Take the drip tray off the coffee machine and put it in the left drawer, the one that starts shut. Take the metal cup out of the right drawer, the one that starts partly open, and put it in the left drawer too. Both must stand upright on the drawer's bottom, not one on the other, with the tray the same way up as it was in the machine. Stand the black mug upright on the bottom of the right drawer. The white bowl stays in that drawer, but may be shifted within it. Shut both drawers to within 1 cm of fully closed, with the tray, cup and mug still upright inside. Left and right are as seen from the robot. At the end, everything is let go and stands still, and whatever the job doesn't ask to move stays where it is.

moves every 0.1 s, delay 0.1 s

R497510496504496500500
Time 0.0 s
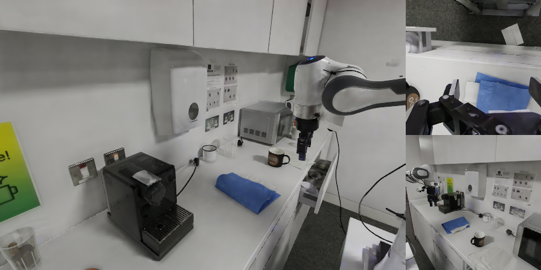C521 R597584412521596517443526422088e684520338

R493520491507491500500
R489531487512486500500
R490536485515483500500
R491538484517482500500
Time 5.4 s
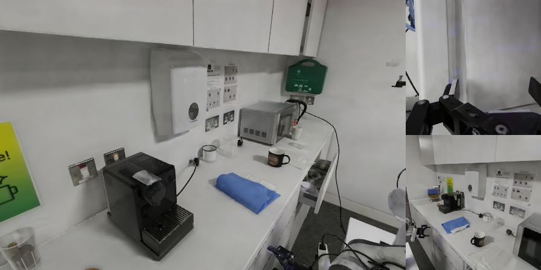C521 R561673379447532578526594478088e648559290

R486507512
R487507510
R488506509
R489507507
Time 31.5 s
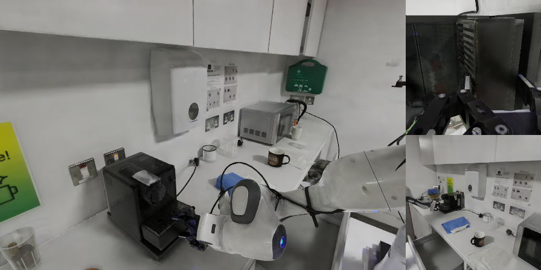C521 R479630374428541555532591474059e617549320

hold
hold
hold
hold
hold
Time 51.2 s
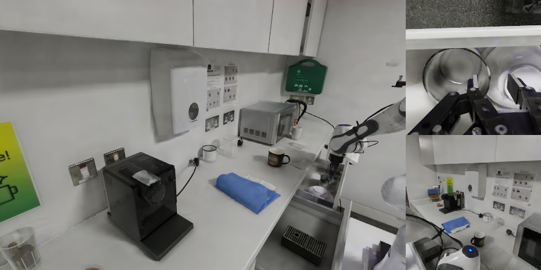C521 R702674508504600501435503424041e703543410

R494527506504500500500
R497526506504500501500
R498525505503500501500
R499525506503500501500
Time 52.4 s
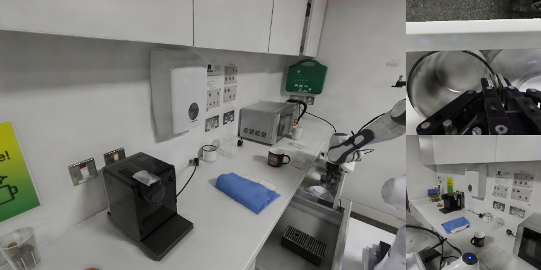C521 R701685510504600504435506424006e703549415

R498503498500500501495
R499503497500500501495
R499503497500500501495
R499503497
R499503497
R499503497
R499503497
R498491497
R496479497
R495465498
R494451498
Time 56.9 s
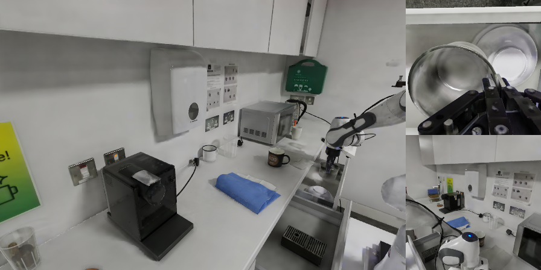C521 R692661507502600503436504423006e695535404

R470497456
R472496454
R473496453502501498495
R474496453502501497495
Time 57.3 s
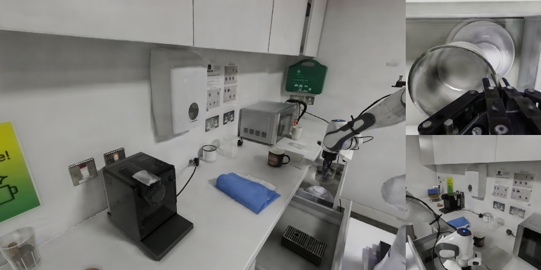C521 R681662497501600503437503423006e691530400

R475496453502502497495
R475496453501502497495
R476495454501502497495
R477495454502502497495
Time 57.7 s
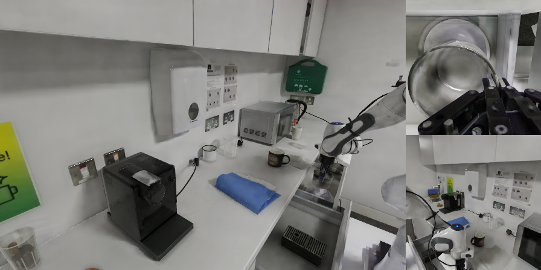C521 R671663486501600503437503422006e684525394

R478495454502502497495
R479496454502502496495
R480496454502502496495
R481496455502502496495
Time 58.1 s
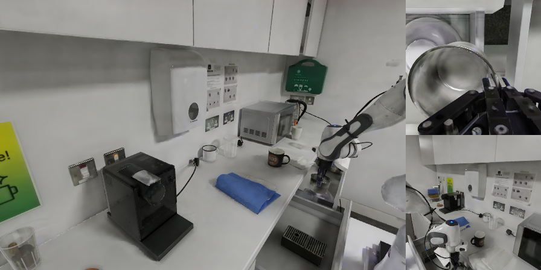C521 R659663473500600503436502423006e675521386

R482495456502502496495
R483495457503501495495
R483495458503500495495
R483496458503499495495
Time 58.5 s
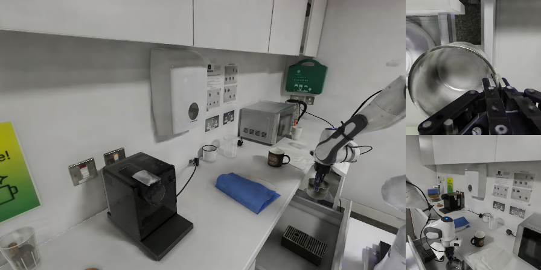C521 R651663463499600502435501424006e667519380

R483496459503499495495
R483496460504499495495
R484496462504499495495
R486500465504500495495e479499462
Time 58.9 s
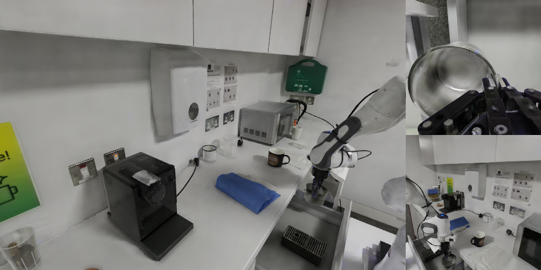C521 R642663451500600501435501424006e658518371

R488505469504500495495e487500472
R492514475504501497495
R494522479503501498495
R498530485503502498495
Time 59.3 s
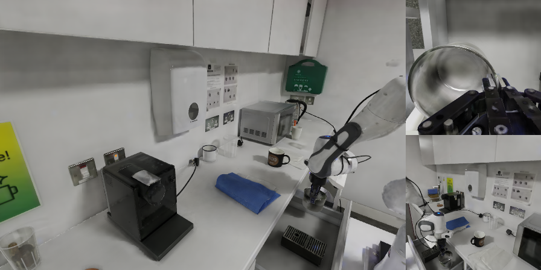C521 R637666443503600503436505423006e655518368

R498534489
R497533492
R494530494499502504495e548510561
R492527495499502505495e541512555
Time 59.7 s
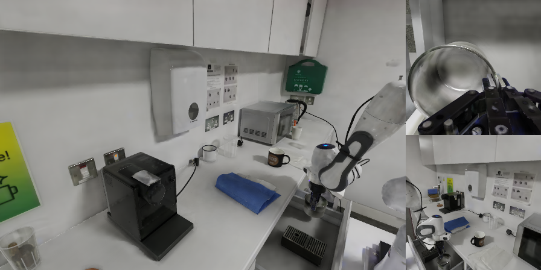C521 R638674440508600506437510423006e661519377

R492524496499502505495
R492520497499502504495
R493514498
R494511499
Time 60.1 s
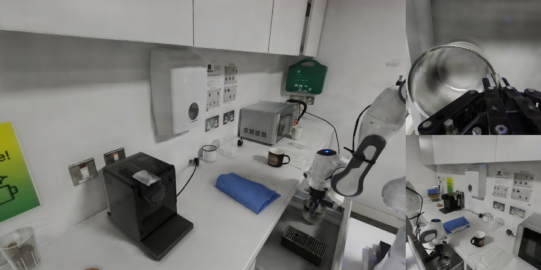C521 R637680439504600504436506423006e670522389

R496510499
R497510499
R498510499
R498508499
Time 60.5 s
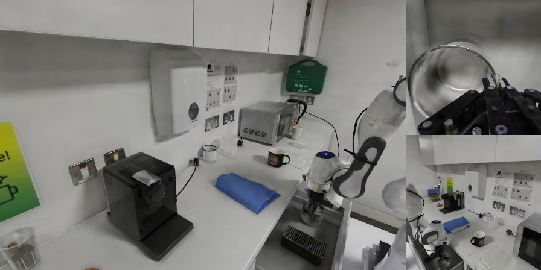C521 R636683439504600504436506424006e671523393

R498505499
R499503500500500500535
R499501500501500500535
R500501500501500500532
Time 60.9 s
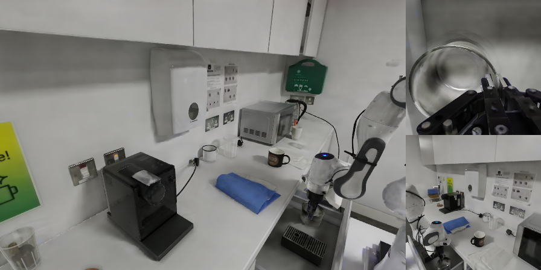C521 R635684439503600504436505424017e671524395

R501501498501500500523
R501501498501500500514
R501500498500500500505
hold
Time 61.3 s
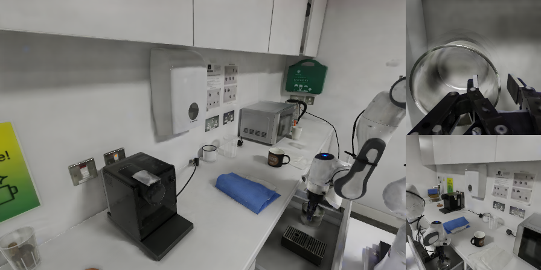C521 R635684439504600505436506424041e671525395

hold
hold
hold
hold
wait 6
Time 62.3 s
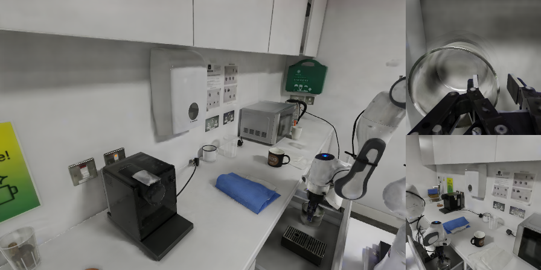C521 R635684439504600504435506424041e671524395

R502487500
R504475500
R509463499
R516455498502499497500
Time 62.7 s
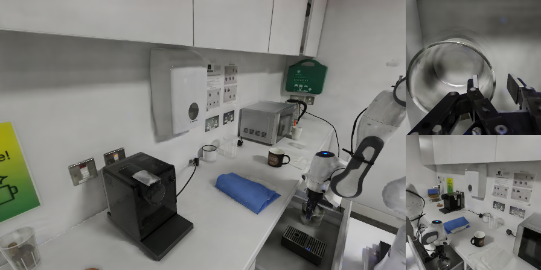C521 R633680440499600502434501425041e669522389

R524454495502498495500e428483392
R528451493502498495500e433489387
R531449491501498497500e445495389
R528447491500497499500e458499394
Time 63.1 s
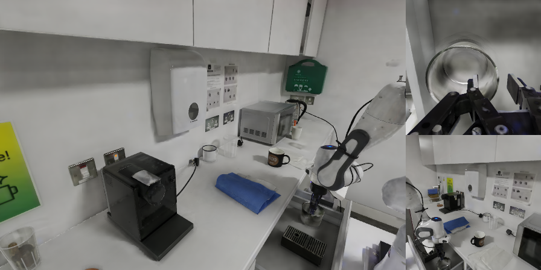C521 R640673439502600501433502426041e659518372

R529451491500497502500e474502409
R530459491499497504500
R535473488496497505500
R537485485493498507500
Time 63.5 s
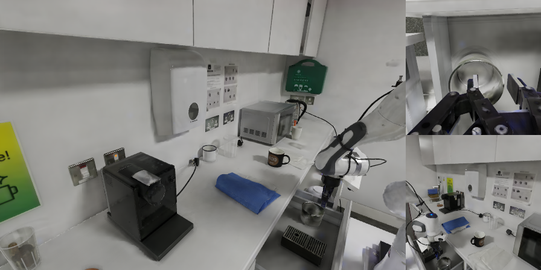C521 R651661437500600501434501424041e652518353

R538491485491499508500
R538494486491499509500
R539495487491499509500
R541495487491499508500
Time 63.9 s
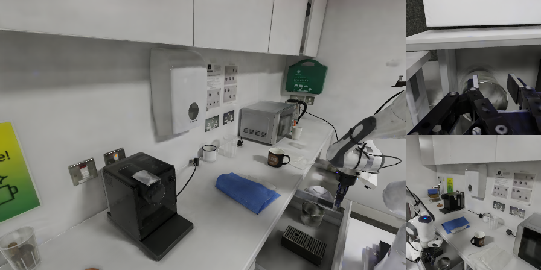C521 R663659433492600495435491425041e653518349

R542495487490498508500
R542494488490498508500
R538499491490498508500
R533505493490498507500
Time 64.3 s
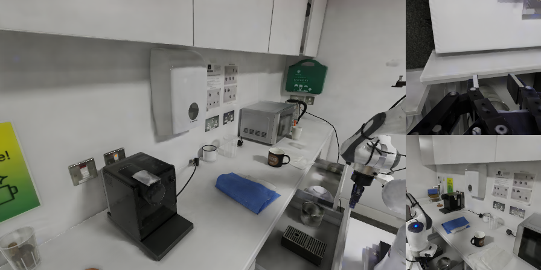C521 R677658429485598490435483426041e656517353

R523518496492498506500
R515528498493498505500
R507535501494498504500
R503539505496498503500
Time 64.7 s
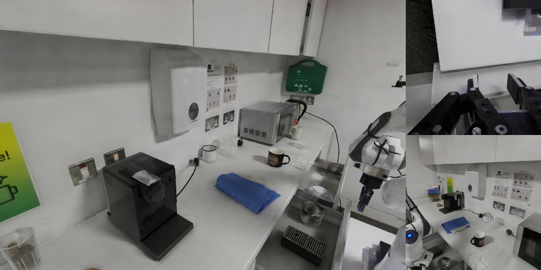C521 R683664426481597485436477426041e661516361

R498531508497499503500
R496523511498499503500
R493514514499499503500
R491508516501499503500
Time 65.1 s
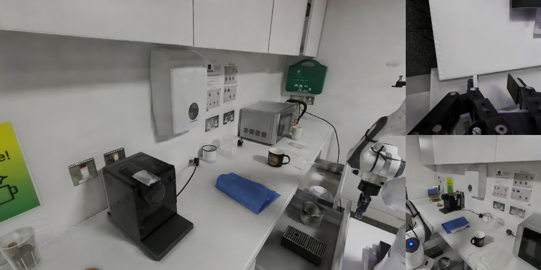C521 R682671427479597484437474427041e668517370

R488504517502500503500
R484503517502500504500
R482502517502500504500
R482502517502500504500
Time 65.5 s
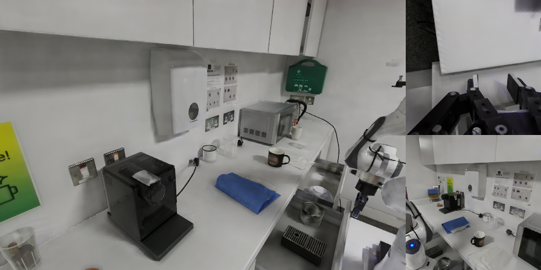C521 R680672430477596487437475427041e669517372

R477503522503501505500
R471503527504501507500
R462502534506502508500
R455502540507502510500
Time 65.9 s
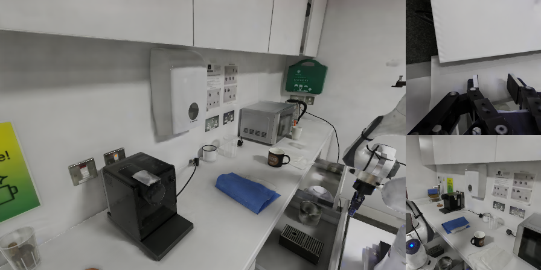C521 R675672434472596492437475427041e669517374

R451502543508502510500
R449502545508502511500
R449501545507502511500
R450501545507502511500
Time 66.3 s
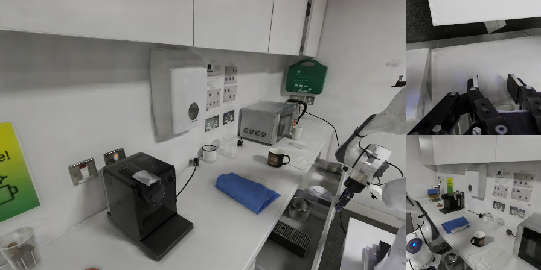C521 R664672443464593501437477426041e669518377

R450501544507502512500
R450501545508503512500
R450501545508503512500
R450501545508502511500
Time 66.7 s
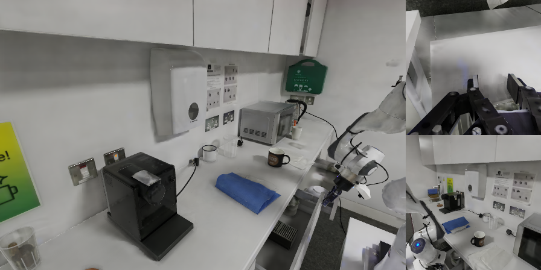C521 R653672452456589510436477427041e670520383

R460501536505501509500
R462501535505501508500
R466501532505501508500
R467501530505501507500
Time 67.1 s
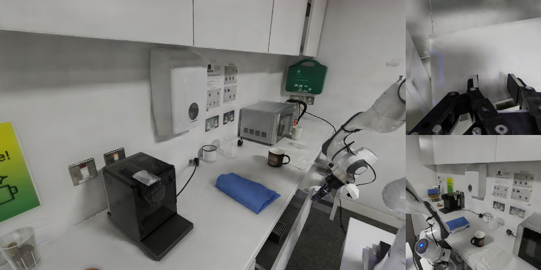C521 R645672459450585517436477426041e671521388

R471501527504501506500e501509521
R473501525503501506500
R475501523502500505500
R478501521502500505500
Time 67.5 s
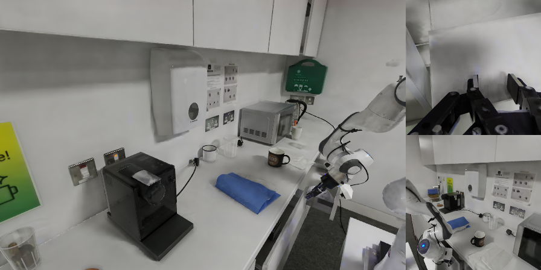C521 R640672463448583520436478426041e671523391

R479501520502500505500
R480501519502500505500
R480500519502500505500
R480500519502500505500
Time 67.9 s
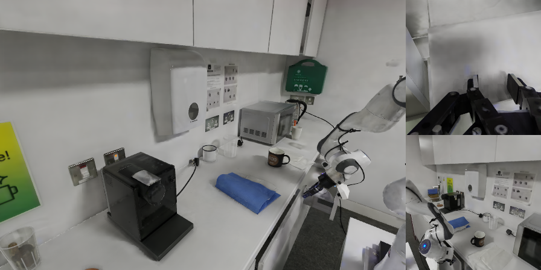C521 R638672465446581522436478426041e672523393

R482500518501500504500
R483500516501500504500
R485500515501500503500
R486500514501500503500
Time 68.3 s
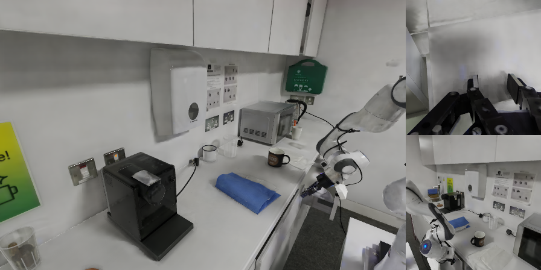C521 R636672466445580523436478426041e672524394

R487500513
R487500513
R488500512
R491500509
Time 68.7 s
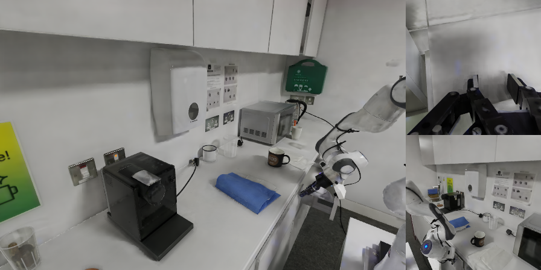C521 R634672468444579524437477426041e672524395

R496500506
R500500502
R502499500
R501499499
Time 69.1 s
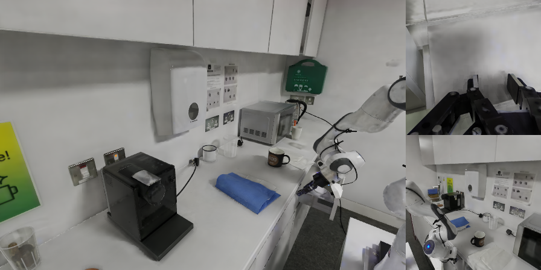C521 R633673470443579524437477426041e672525396

R501499498
R501499498
R501499498
R501499498
R501499498
R501499498
R500499498
R500499498
R500499498
R500499498
R500499498
R500499498
R500499498
R500499498
R507490494499499499500
R514482490499499497500
R520473486499499494500
R525467482498500493500
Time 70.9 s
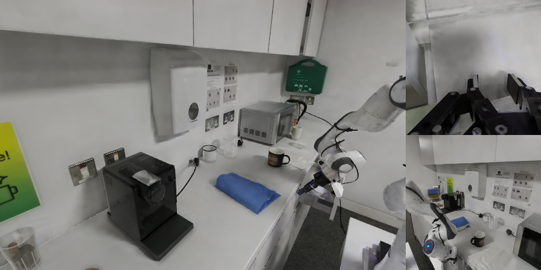C521 R635668470444580523437478425041e670523390

R523462482498500492500
R520460484498500491500
R514458490498500491500
R508458494498500491500
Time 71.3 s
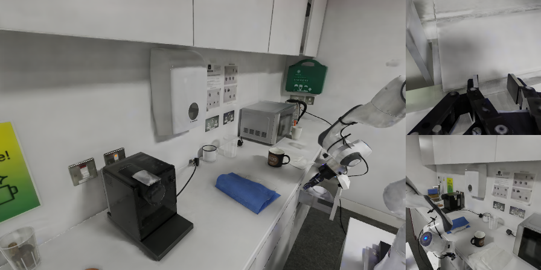C521 R639658468449583522436481425041e666519378

R503457499498500491500
R500458501498500491500
R497460503498500490500
R496460506498500490500
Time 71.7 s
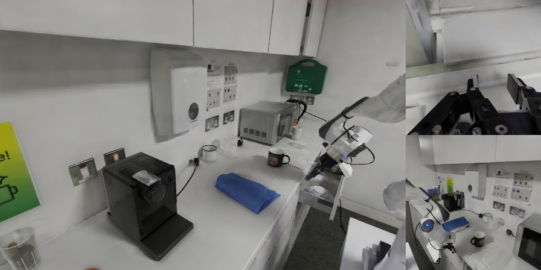C521 R638643469455587521436485425041e660517364

R493462511498501491500
R492464515498501491500
R490469518498501491500
R489472521498501491500
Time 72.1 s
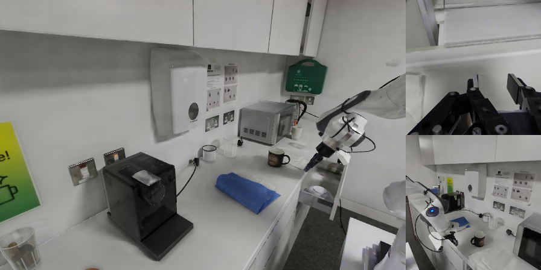C521 R635632471461590520435489424041e656517357

R486476524498500492500
R484479527498500492500
R481483531498500492500
R478486534498500492500
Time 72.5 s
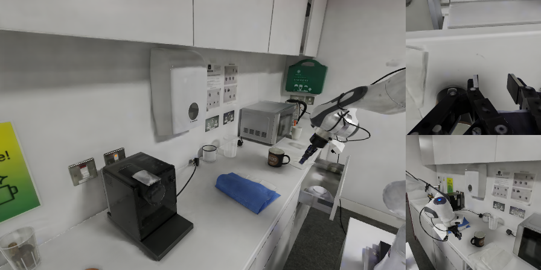C521 R630624477469593519435494424041e655517357

R474491537498500493500
R472494540498500494500
R469497543498500495500
R468498545498500496500
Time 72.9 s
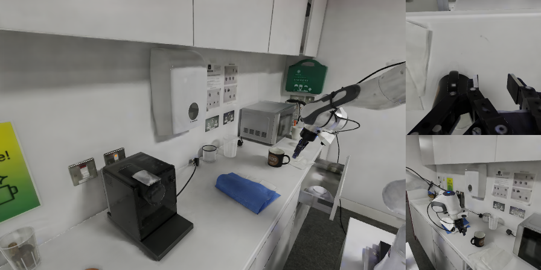C521 R623621484478596518435499424041e656517364

R475499537
R476499536499501499500
R479499533499501499500
R478498531499501498500
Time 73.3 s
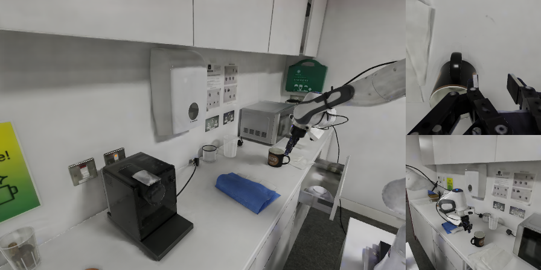C521 R617620492483597517435502424041e660518374

R480498526
R481498524
R483498521499500501500
R484499519
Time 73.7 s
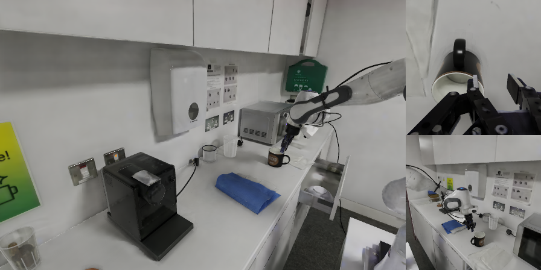C521 R613619496485598516435503424041e663519380

R485499518500500500500
R485499517
R486499517
R486499517500500500500
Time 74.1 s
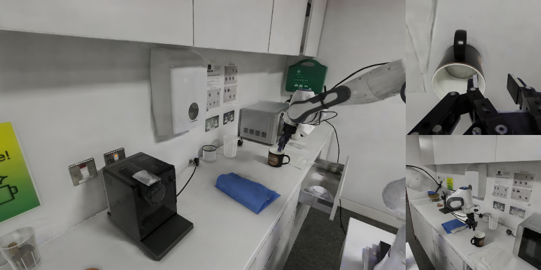C521 R611619498486598516435504424041e664520384

R489500515
R492500513e501506516
R494501512e501505513
R495501510
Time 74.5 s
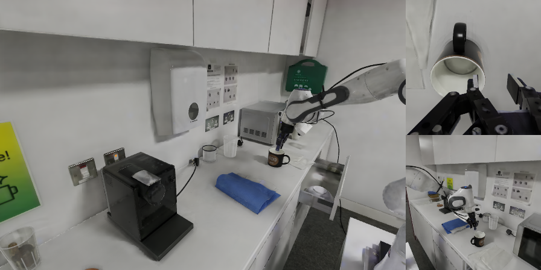C521 R609619500487598516435504424041e664521386

R495501509
R495501509
R496501508
R497501506
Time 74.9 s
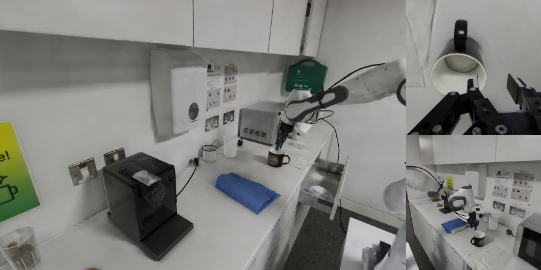C521 R608618501486598516435503424041e664521387

R498501504
hold
hold
hold
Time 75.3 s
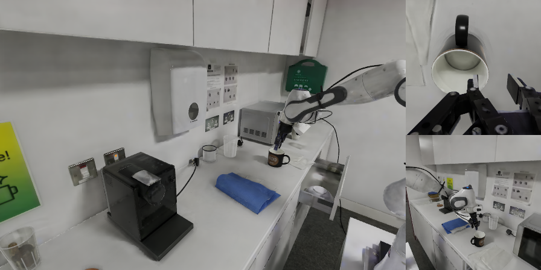C521 R608619503486598516435503424041e665522389

hold
R502499499
R502499499
R502499499
R502499499
R501499499
R501499499
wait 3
R501500499
R501501498
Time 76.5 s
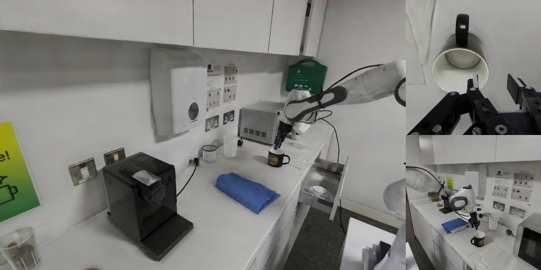C521 R608618503486598516435503424041e665522389

R501501498
R501502498
R499510502
R497518507
R496525508
R493531509
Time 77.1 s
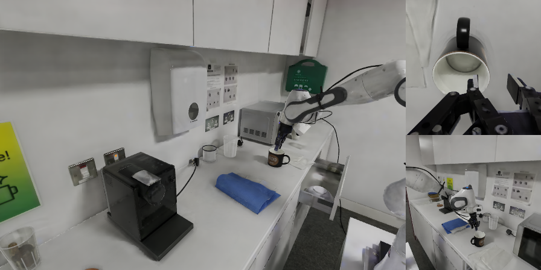C521 R609621502488598515435504424041e665522390

R490534510
R490535510501500503500
R490526509501500503500
R491517508501500503500
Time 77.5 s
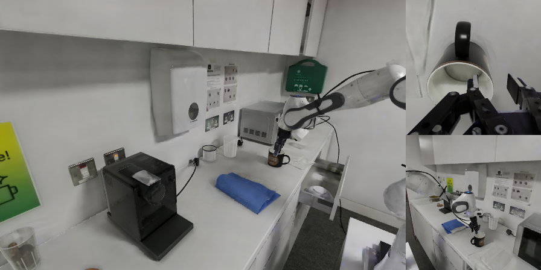C521 R608630503489598514436504424041e666524394

R491508508502500503460
R492504508502500503460
R492503508502500502464
R492503507502500502473
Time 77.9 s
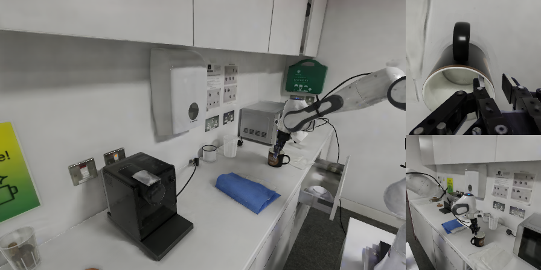C521 R608631503488598514436503424018e666525396

R493503506501500502483
R494503504500500502492
R497503503500500501495
R497503503500500501495
